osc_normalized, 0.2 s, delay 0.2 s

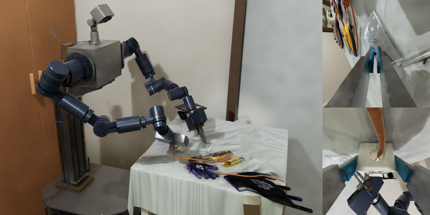R 500 -43 32, 7 76 -65, -100 9 0, 61. L 613 69 34, 51 -45 -73, -54 50 -68, 5. Camera 994 -1677 871, -32 88 -34, 94 34 0

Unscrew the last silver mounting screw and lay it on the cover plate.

[0.000, 0.000, 0.000, 0.000, 0.000, 0.000, -0.14, -0.021, -0.032, -0.008, 0.014, -0.018, -0.044, 1.00]
